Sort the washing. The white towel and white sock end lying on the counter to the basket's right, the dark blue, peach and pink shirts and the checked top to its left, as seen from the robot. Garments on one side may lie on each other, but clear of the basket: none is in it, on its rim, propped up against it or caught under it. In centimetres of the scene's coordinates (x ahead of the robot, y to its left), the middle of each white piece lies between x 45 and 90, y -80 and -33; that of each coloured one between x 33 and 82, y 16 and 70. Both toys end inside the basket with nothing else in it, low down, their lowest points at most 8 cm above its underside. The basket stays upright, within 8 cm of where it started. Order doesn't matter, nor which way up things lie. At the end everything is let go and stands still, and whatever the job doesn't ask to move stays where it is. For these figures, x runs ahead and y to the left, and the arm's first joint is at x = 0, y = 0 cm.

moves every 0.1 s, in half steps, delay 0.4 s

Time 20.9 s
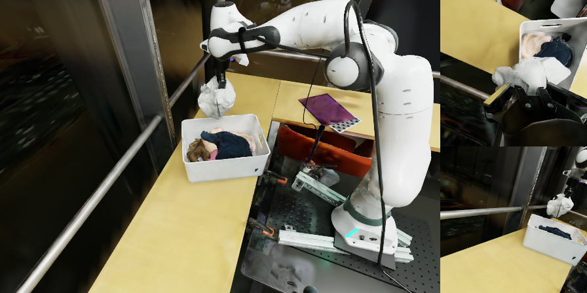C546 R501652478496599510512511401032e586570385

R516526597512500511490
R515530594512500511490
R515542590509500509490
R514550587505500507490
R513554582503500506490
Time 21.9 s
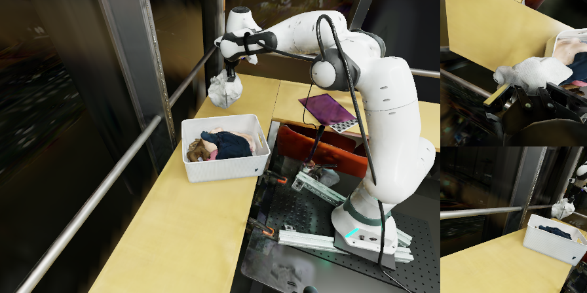C546 R511663508490597520511521403032e585581397

R498586546503500506490
R498588542503500506490
R498590538502500505490
R497588535501500507490
R496590532502500508490
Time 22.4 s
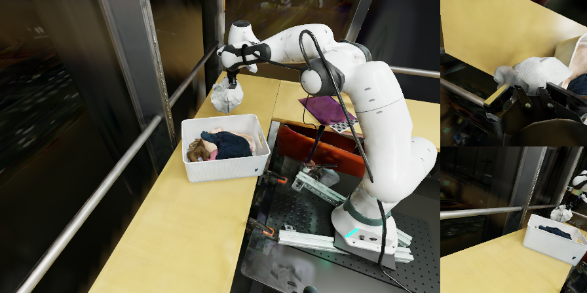C546 R514679516490598520511521403032e583590404

R495594529502500508490
R495592527502500508490
R493592521501502507490
R491590520502502508490
R492582519502502508490
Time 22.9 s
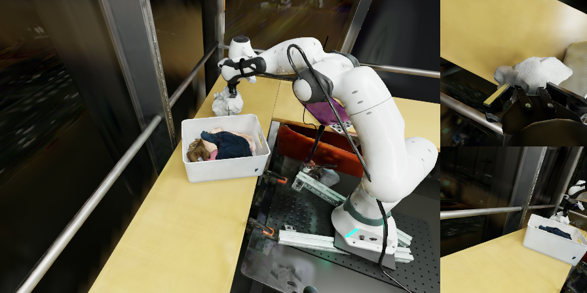C546 R515696520490598520512521403032e581600409

R490564518502502508490
R493552517500502509490
R491542516500502509490
R493536517501502510490
R494532515502502508490
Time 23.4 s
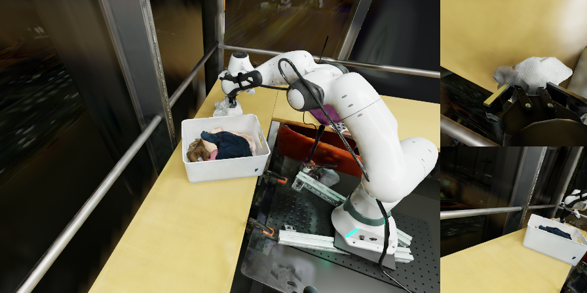C546 R515713521491598520513521403032e580610412

R493526512502502508490
R494524511501502507490
R494522511501502507490
R494524511501502507490
R496524512500502509490
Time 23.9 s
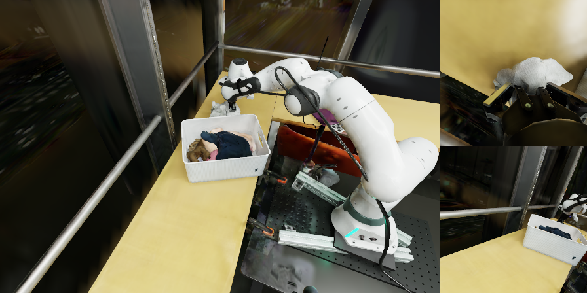C546 R515719522491597520512521403032e579615413

R497524510500502509490
R497518510500502509522
R496514507501502507522
R494512506501502507522
R494508506501502507516
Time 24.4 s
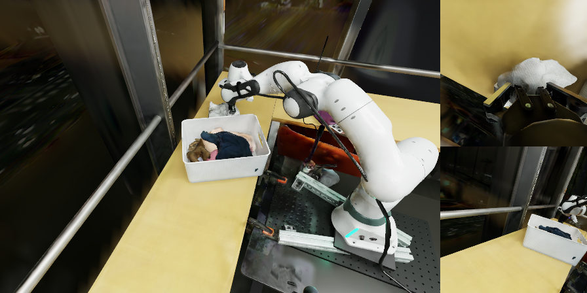C546 R515722522490597520512521403032e579618414

R496506507501502507507
R496506507501502507500
R499506506501502507500
R500506504
hold
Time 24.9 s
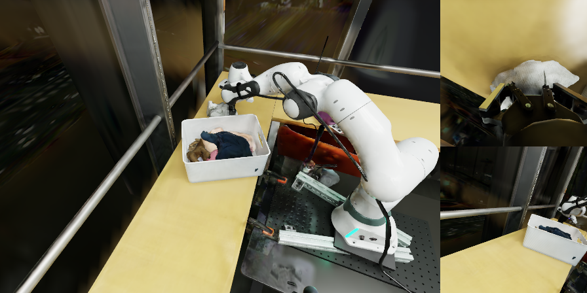C546 R514723523490597520512521403054e579619414

hold
hold
R497498496
hold
hold
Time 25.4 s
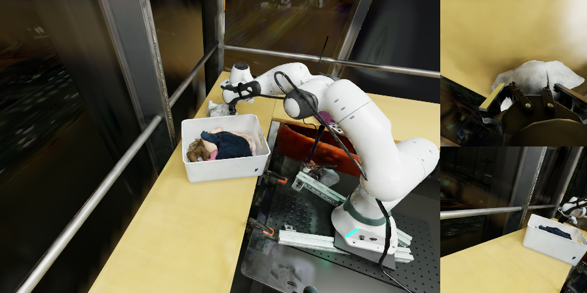C546 R515724524487597521510522403054e580620415

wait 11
R503498499
R503498499
R503498499
hold
hold
hold
hold
hold
R507460490
R510420482
R511382472
R512362461
R512358449
R513364439
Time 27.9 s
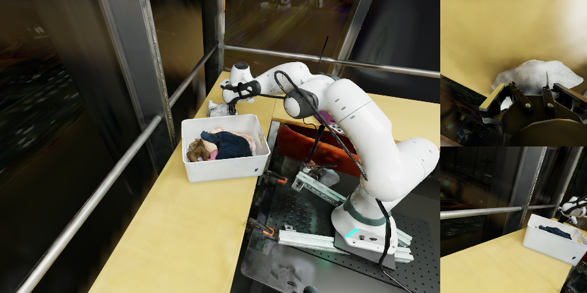C546 R514721523487597521511522403054e581615414

R511374429495500497500
R511380424496500495500
R509392407496502495500
R509402396496502495500
R510424389494504494500
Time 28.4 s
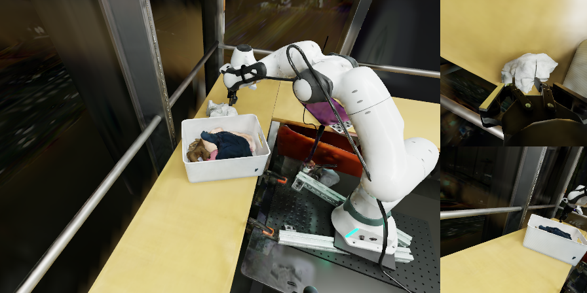C546 R514695518485596522511524404054e583596407

R510442389491502491500
R513458400491502491500
R510468405492502489500
R509474407492502489500
R508476413494502490500
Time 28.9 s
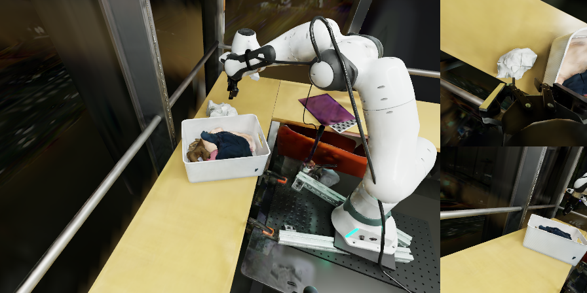C546 R513677502486597519511521403054e587579396

R505478412494502490500
R504478409494502490500
R504478413494502490500
R502478412495502488505
R500478411495500488505
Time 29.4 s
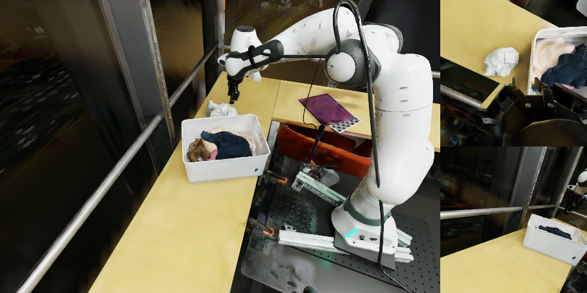C546 R514673484489599512512514402054e590569387

R500478416496500491505
R498478415496500491500
R498476415496502491500
R497476421496502491500
R497478446499502493500
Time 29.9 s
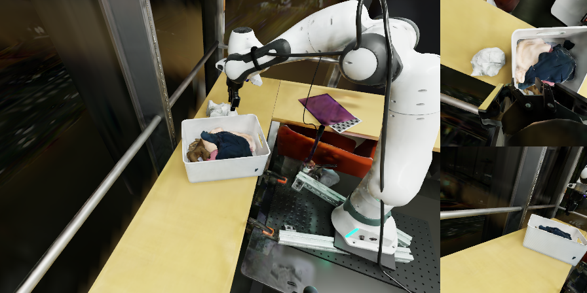C546 R514671466494600506512507401059e593563379

R498480458499500493500
R498484465501500494500
R497484469501500494500
R495484472501502494500
R494484478501502494500
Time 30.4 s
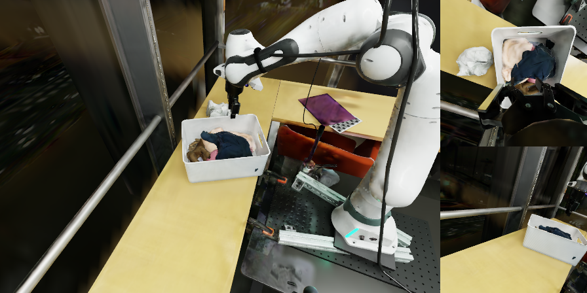C546 R514668451496600501512502401059e596559373

R492484485503500495500
R491484488503500495500
R491484488503500495500
R491484488503502495500
R490486493
